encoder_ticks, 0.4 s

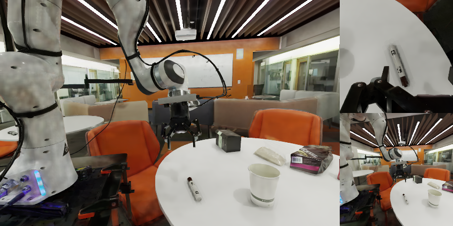R joints 7 11 9 -139 -40 130 -23, 426 33 147, -6 -51 -86, -94 32 -12, 88. Camera 312 -527 385, 13 97 -18, 99 -14 -4
2129,2179,2154,462,1593,3526,1791,88

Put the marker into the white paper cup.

2161,2295,2159,534,1509,3524,1752,88
